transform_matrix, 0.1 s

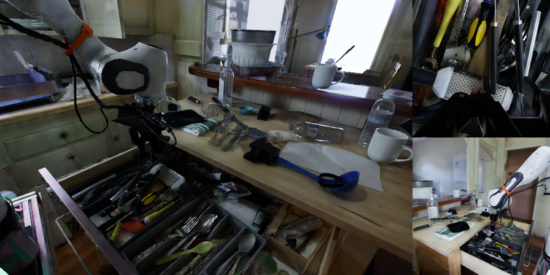R 404 31 -10, -11 8 -99, -49 86 12, 41. Camera 163 -533 367, 59 67 -46, 76 -65 3
matrix: -0.866 -0.490 -0.105 0.404 -0.498 0.864 0.078 0.031 0.052 0.120 -0.991 -0.010; gripper: 0.041

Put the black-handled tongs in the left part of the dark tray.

matrix: -0.863 -0.495 -0.099 0.413 -0.503 0.859 0.093 0.035 0.039 0.130 -0.991 -0.031; gripper: 0.040
